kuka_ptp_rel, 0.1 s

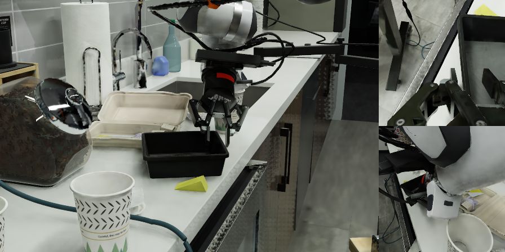R joints -46 47 -24 -76 36 78 10, 443 358 49, -71 6 -70, -4 99 12, 40. Camera -614 445 385, 96 -2 -28, -2 -100 0

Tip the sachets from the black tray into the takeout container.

PTP_REL {A1 0.04, A2 -0.43, A3 -0.07, A4 0.39, A5 -0.22, A6 -0.60, A7 0.14}
GRIP(39.8)
